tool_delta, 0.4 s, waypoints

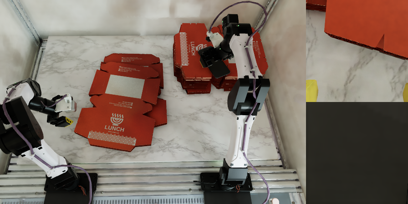R 291 826 644, -10 97 23, 91 -1 41, 93. L -338 900 404, 56 82 8, 11 2 -99, 61. Camera 967, 1 89 46, 100 -2 0

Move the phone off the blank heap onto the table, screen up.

R499499497500500500500 L492507508497495502499
